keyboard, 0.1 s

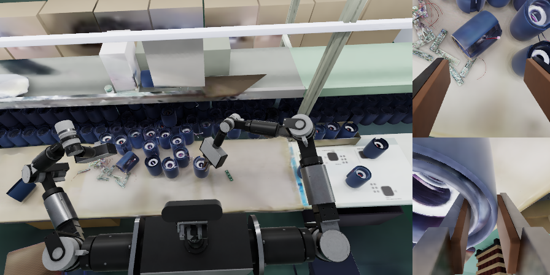R -37 1135 589, -35 90 -25, 59 0 -81, 16. L -488 956 571, -3 88 47, 96 -10 27, 46. Camera 1288, -2 82 57, 100 3 0

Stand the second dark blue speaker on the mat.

R> d29 f1 w7 e2 x16 L> d23 f13 w7 k3 q6 l4 x2
